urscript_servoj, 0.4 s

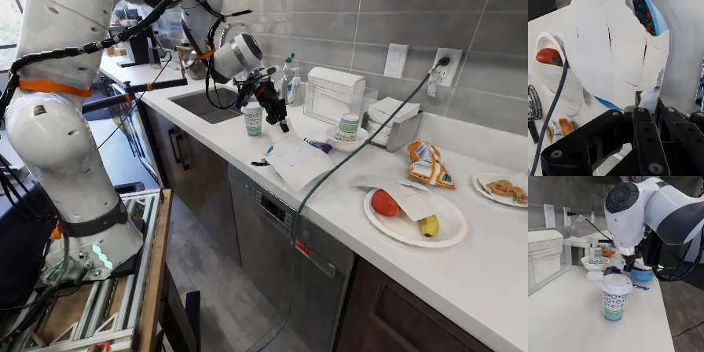R joints 29 32 17 -101 -53 98 51, 524 266 102, 26 -71 -65, -20 62 -76, 9. Camera 298 -516 470, 15 81 -57, 98 -21 -5
servoj([0.5111, 0.5509, 0.3010, -1.7639, -0.9236, 1.7045, 0.8974])
rq_move(230)

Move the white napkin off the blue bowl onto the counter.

servoj([0.5037, 0.5270, 0.3051, -1.7843, -0.8999, 1.7150, 0.8669])
rq_move(253)
